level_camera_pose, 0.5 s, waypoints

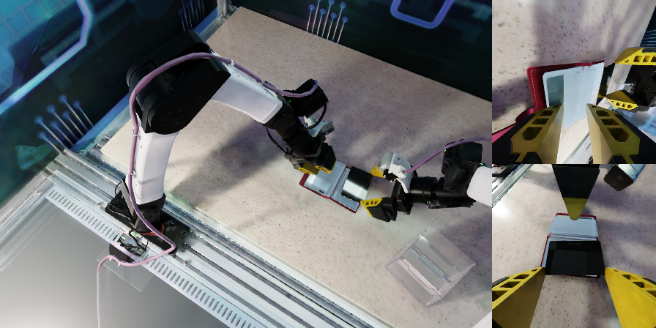R 291 671 307, -70 63 34, 44 0 90, 84. L 184 676 357, 60 72 -34, 65 -69 -31, 34. Camera 705, 0 87 49, 100 0 0
R573668327430563534544500590084 L546669339560572466565431469034

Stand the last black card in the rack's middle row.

R574658324434566537554507584079 L543672339554577466569436465034
